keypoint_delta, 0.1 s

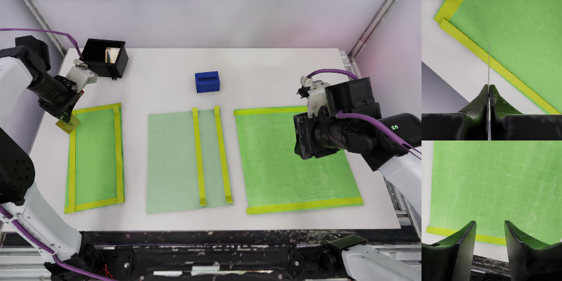R 237 539 260, -14 86 50, 96 0 28, 35. L -423 609 386, -2 98 21, 82 14 -56, 0. Camera 709, 1 89 45, 100 -1 0

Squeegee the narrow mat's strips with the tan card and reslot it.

R500500500495500498504500501 L505492462491500501495502491
